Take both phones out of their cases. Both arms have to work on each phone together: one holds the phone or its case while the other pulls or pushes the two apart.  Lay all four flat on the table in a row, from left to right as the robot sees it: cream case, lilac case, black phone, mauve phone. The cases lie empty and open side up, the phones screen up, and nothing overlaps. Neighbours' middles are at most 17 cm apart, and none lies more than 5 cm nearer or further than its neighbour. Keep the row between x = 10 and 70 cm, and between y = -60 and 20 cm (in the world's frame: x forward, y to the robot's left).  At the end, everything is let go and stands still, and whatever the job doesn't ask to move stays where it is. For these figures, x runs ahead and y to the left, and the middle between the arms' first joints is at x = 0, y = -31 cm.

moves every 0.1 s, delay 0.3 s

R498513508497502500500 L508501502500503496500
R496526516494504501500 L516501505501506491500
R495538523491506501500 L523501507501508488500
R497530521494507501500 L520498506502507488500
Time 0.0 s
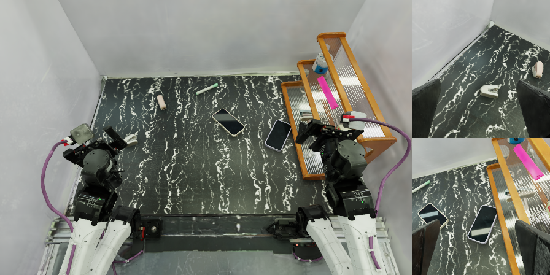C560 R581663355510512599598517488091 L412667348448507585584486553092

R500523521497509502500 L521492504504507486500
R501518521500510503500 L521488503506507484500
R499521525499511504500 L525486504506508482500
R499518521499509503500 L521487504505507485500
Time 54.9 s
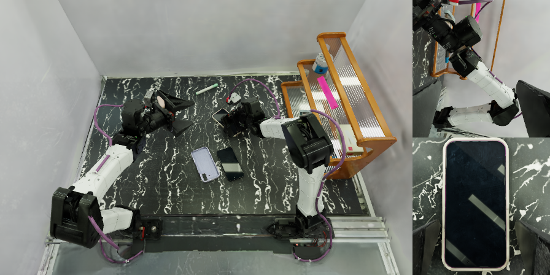C560 R523738407450563559575499566085 L484672375575520563511402517091

R501499501500500499460
R501499501500500499460
R501484500503500501490
R501469501507500502490
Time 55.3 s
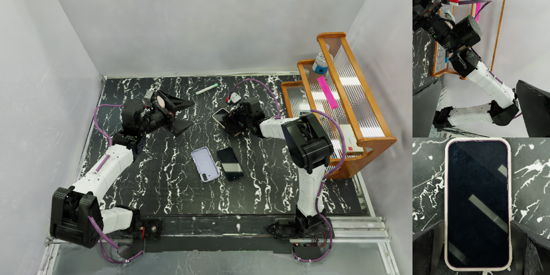C560 R523738407449563559575499566075 L484672375575520563511402517091

R501464500508500502490
R501449500510501504490
R500437500512501506490
R501441499511501506490
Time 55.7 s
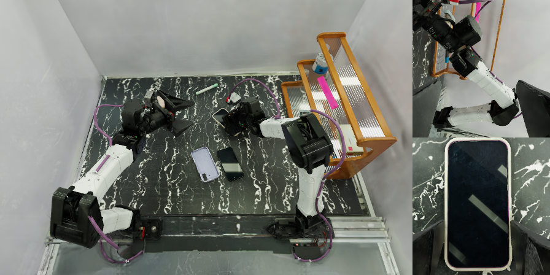C560 R523738407449563558575499566075 L484672375575520563511402517091

R501441495508503508490
R502445491504504510490
R503458490501504509490
R503454487498505512490
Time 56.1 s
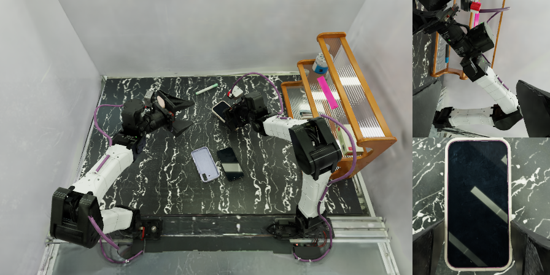C560 R522725407447557563575496566075 L484672375575520563511402517091

R502449485495507514490
R502443481491508518490 L511499500504499494500
R500435480490509520490 L522498499507497487500
R498429481489509522490 L533496499511496480500
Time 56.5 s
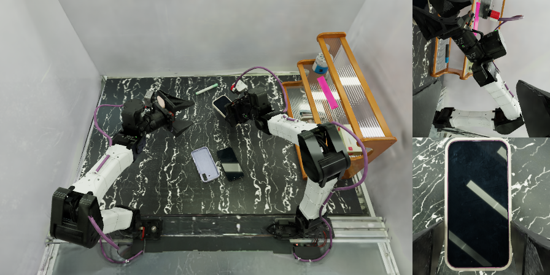C560 R523716405446554565578501563075 L484672375575520563511402517091

R497428481489510523490 L537488502514495476500
R498431479487510524490 L534475506518492472500
R499435476486510523490 L531466507520491470500
R499439476486509522490 L526460505521491471500
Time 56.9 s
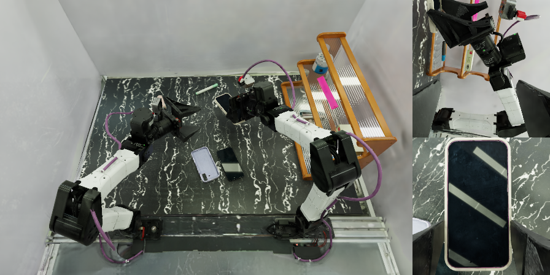C560 R523704400445555563582519554075 L491678373577515563505402517091

R499444478488508520490 L520458504520492473500
R498449480490507518490 L513458502518492475500
R498460485493505514490 L504461501515493480500
R499463487495504513490 L502463500512495484500
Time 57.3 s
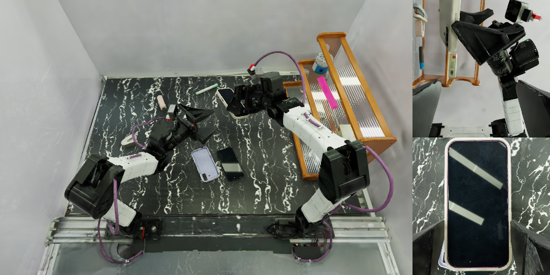C560 R523691396442554561581540542075 L504680374575495566486401508091

R499465488497503511490 L500464501510497488500
R500464489498503511490 L502467501509498490500
R499461490500502510490 L504471501508499492500
R499460491502502510490 L506473501507500492500
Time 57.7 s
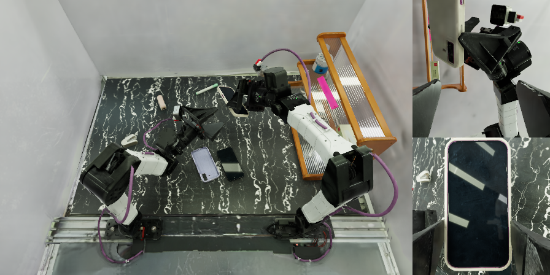C560 R523685392440555559579552532075 L507676375570479569473404498091

R499461491502502510490 L506473501507500493500
R499463491502502510490 L506474501507500493500
R500464491502501510490 L506474501507500493500
R500466493503501508490 L505476501506500494500
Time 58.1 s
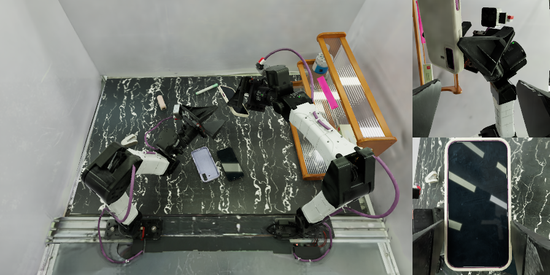C560 R523682391440556557578557526075 L507674375568475569470405495091

R499469494504500507490 L504478500505500494500
R499470495505500506490 L502479500505500495500
R499472495506499506490 L502480500505500495500
R499472495506499506490 L502480500505500495500
